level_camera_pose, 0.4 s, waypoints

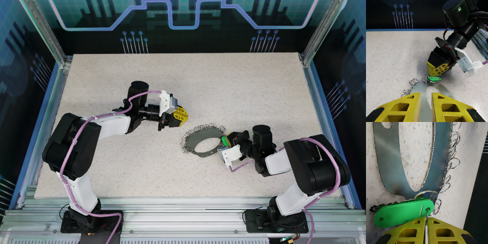R 172 923 467, -52 55 65, -31 -83 46, 3. L 2 791 481, 97 24 -1, -1 0 -100, 12. Camera 953, -1 86 50, 100 1 0
R543731367448555565469417546003 L500698370597524499499500400012

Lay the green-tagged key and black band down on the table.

R543732366448555565469417546018 L501698370597524499498500400013
